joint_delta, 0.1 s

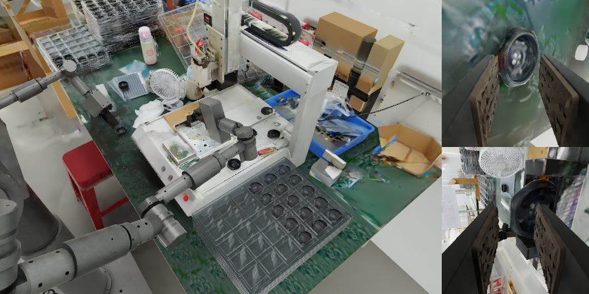R joints 152 -104 -60 -31 57 80 -3, 620 35 244, 1 91 -41, 4 -41 -91, 24. L joints 85 108 -117 -89 -51 85 -7, 377 414 37, 27 -66 -70, 27 -64 72, 26. Camera 176 -721 1007, 40 55 -74, 81 -59 0

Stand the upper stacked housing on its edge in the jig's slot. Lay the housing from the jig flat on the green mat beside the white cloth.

R492505501481502515508509 L504494495491494510498505
